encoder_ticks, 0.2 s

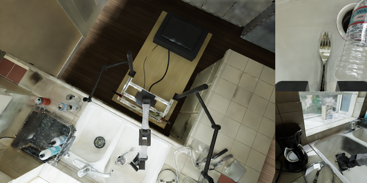R joints 24 176 131 -21 20 38, 535 205 -237, 51 -15 -85, -30 -95 -1, 9. Camera 136 -12 1233, -13 -7 -99, -46 89 0
2324,4047,3542,1814,2278,2477,9

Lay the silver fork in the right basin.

2325,4043,3526,1826,2285,2480,0
